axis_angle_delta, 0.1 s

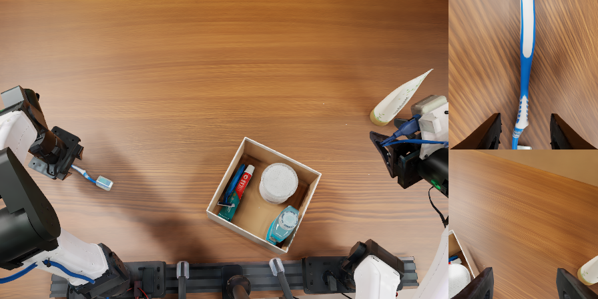R 226 -260 290, 76 37 -53, 44 -90 1, 45. L 257 370 41, 0 -1 -100, 90 -43 0, 39. Camera 3 22 890, 31 -1 -95, -3 -100 0

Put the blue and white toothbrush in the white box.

right position: 0.0 0.0 0.0; rotation: -0.68 0.25 -0.69 0.1; gripper: 4.5
left position: -0.9 -0.5 -2.6; rotation: -0.33 0.88 -0.33 1.5; gripper: 3.9
